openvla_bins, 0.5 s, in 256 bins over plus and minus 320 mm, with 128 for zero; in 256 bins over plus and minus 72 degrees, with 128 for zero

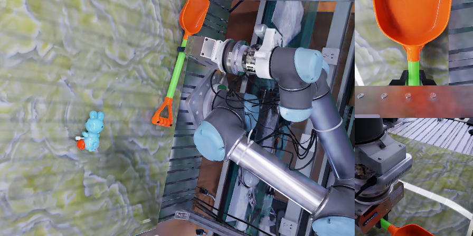R 17 -192 1008, -79 -20 57, 55 17 82, 19. Camera 634, 79 20 -57

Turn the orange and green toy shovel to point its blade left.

129 129 126 123 127 131 0
